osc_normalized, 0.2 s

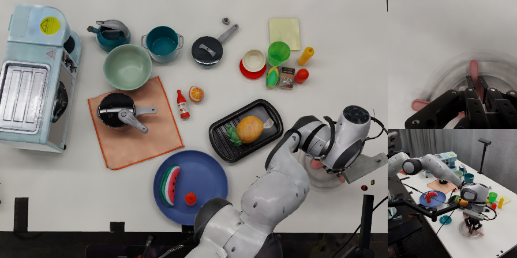R 450 -567 35, -36 -18 -92, -45 89 0, 12. Camera 302 -82 1384, 21 1 -98, 2 -100 0

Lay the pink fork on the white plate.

[0.000, 0.000, 0.000, 0.004, -0.001, -0.001, 0.93]
